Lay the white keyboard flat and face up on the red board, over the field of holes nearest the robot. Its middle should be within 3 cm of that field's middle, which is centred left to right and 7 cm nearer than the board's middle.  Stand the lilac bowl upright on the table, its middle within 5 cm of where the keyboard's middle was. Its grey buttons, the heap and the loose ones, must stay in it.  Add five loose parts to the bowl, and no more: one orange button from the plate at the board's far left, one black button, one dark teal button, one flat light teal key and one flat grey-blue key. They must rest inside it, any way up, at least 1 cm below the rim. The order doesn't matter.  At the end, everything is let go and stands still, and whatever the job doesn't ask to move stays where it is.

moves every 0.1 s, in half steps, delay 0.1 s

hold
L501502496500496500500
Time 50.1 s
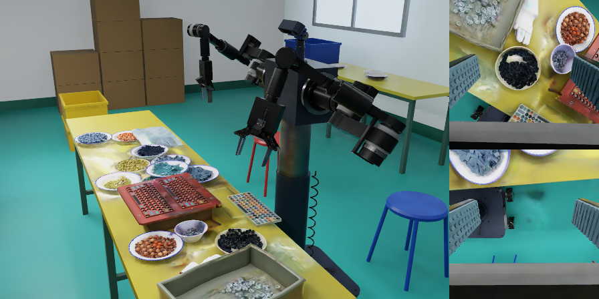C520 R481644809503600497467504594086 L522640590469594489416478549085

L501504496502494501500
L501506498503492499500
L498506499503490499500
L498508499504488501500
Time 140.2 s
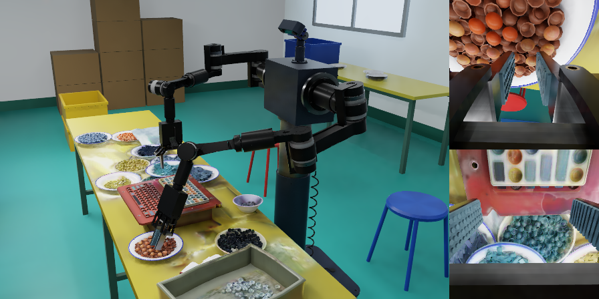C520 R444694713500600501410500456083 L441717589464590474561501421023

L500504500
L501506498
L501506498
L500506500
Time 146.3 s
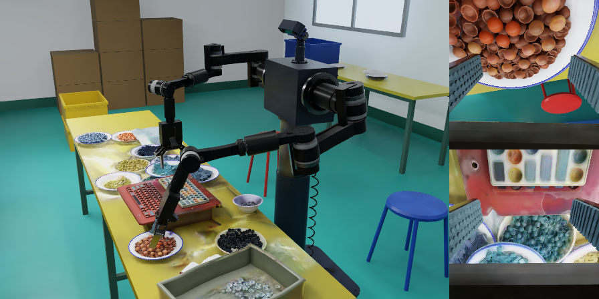C520 R444694713500600501410500456083 L436716593458591497508500400083

L489500496498518506500
L491500495499512504500
L495498496499508502500
hold
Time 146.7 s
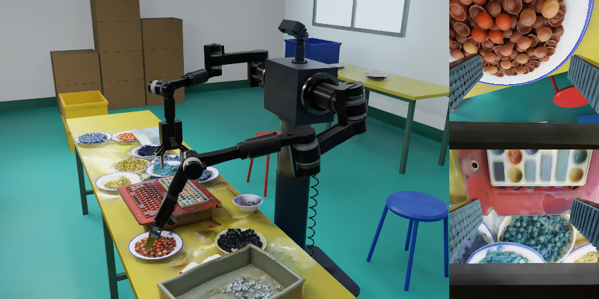C520 R444694713500600501410500456083 L435716591456590500498499400083

hold
hold
hold
hold
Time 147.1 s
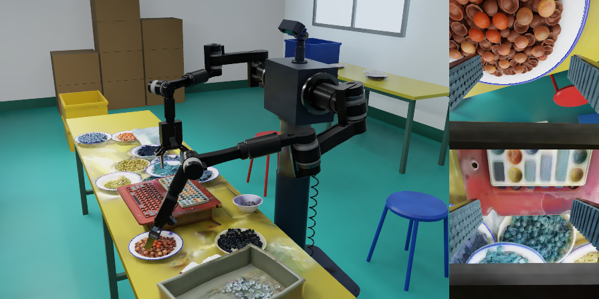C520 R444694713500600501410500456083 L435716591456590501497499400083

L499502502500500500460
L501504504500500500460
L501506504503500499460
L501506504503500499470
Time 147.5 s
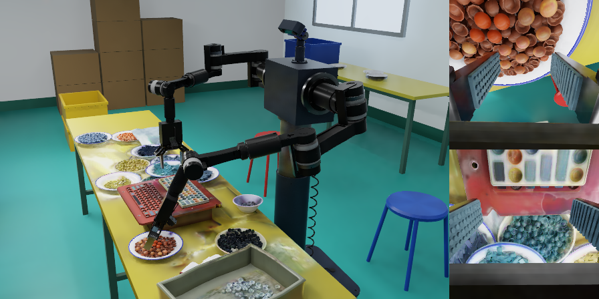C520 R444694713500600501410500456083 L434716592456590501497500400033

L501502503500500500490
L501504503
L499506504
L500504500
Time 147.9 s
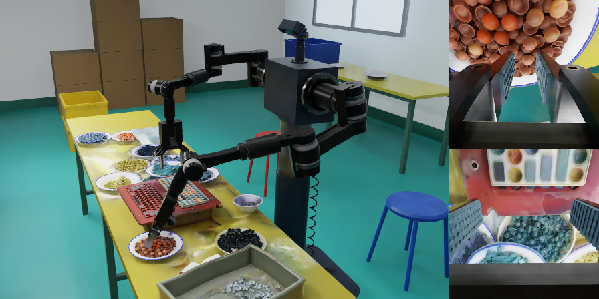C520 R444694713500600501410500456083 L435717593456590502497501400022

L500504500
L499504502
L500504500
L500506500
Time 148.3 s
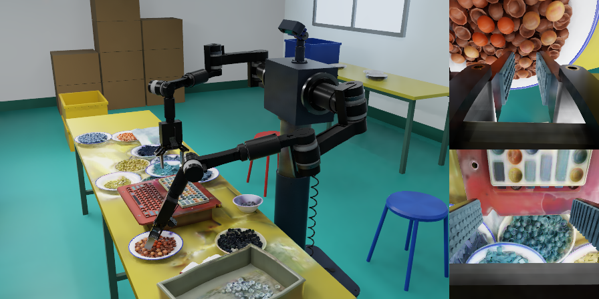C520 R444694713500600501410500456083 L435718592456590502497500400022

L500506500
L500504500
L500504500
L499506502
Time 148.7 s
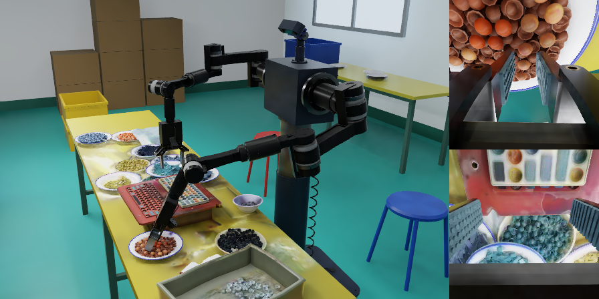C520 R444694713500600501410500456083 L435719592456590501497500400022

L499506502
hold
hold
hold
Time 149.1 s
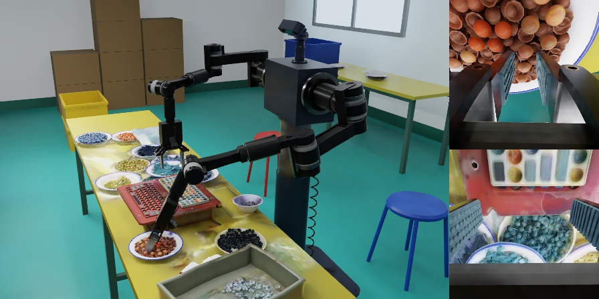C520 R444694713500600501410500456083 L435720592456590501497500400022

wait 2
L500502500
L500506500
L500504500
hold
L500502500500500500495
L500502500500500500495
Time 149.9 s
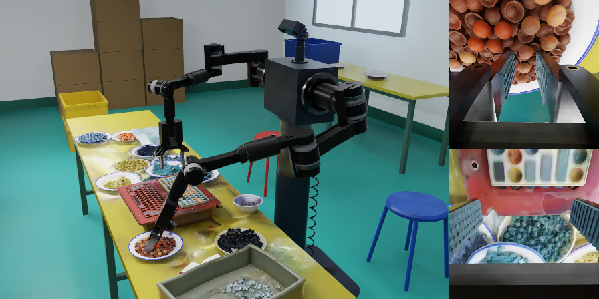C520 R444694713500600501410500456083 L435720593456590502497500400021

L502502501500500500494
L500500500500500500494
L500500500500500500495
L500500500500500500495
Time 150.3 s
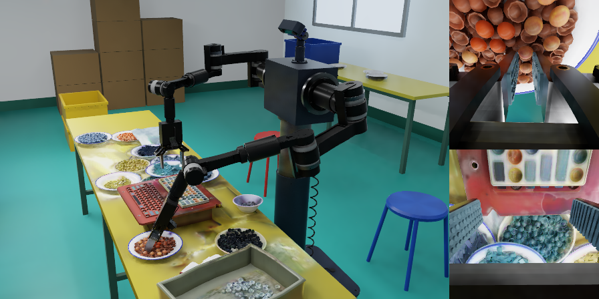C520 R444694713500600501410500456083 L434721593456590502497500400014

L500500500500500500495
L500500500500500500495
L500496500500500500507
L500492500
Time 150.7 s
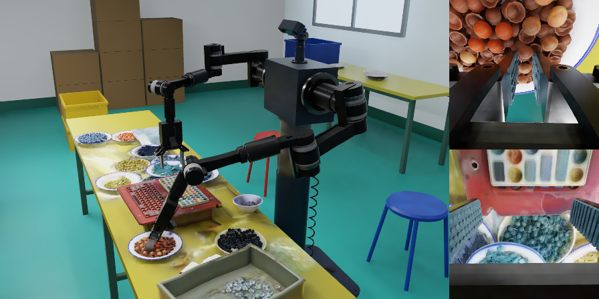C520 R444694713500600501410500456083 L434721593456590501497500400014

L501482498
L500474500
L500472500
L501472498
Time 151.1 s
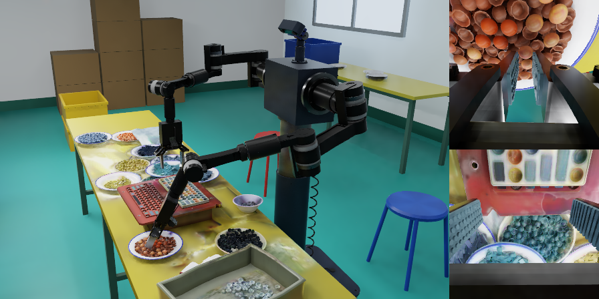C520 R444694713500600501410500456083 L435716594456590502497501400014

L499476497
L499488497
hold
hold
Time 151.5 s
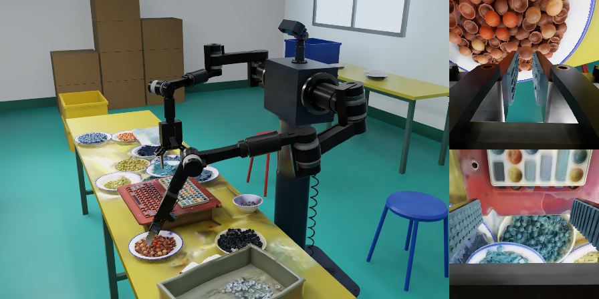C520 R444694713500600501410500456083 L435714594456590502497501400014

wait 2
L500494500500500500509
L500488500
L500492500
hold
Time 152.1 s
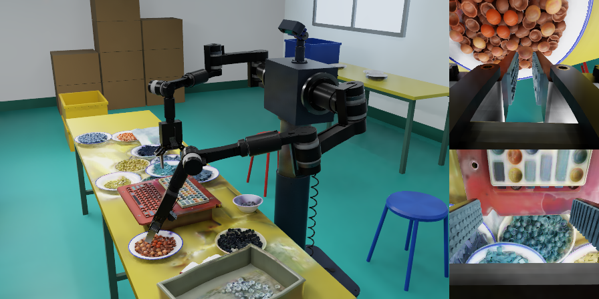C520 R444694713500600501410500456083 L435712594456590502497501400014

hold
hold
L503496510501502498500
L513484536501508496500
L526466569505518493500
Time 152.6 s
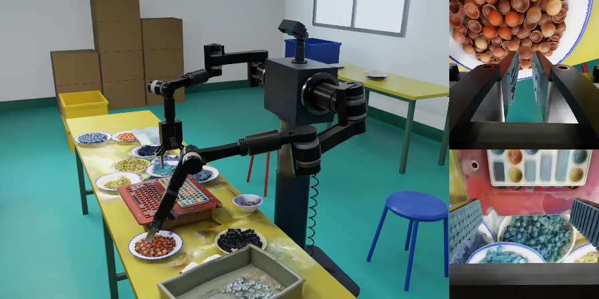C520 R444694713500600501410500456083 L436711596458590503494501400014

L544452592505524491500
L562442605502528488500
L584438611499532485500
L602436607499534485500
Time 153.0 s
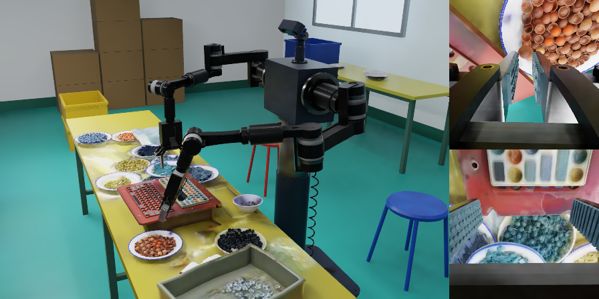C520 R444694713500600501410500456083 L450699620468594513473504404014

L618440593495536485500
L624446574491534484500
L620454558490530486500
L605464540491524490500
